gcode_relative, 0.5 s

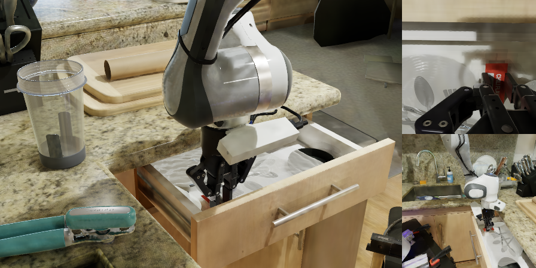R 470 -169 69, 1 -2 -100, 57 82 -1, 24. Camera 236 538 590, 32 -83 -46, -93 -36 0

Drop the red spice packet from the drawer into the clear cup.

G91 G1 X14.2 Y7.5 Z126.8 A-0.7 B-1.1 C1.9 S0.3
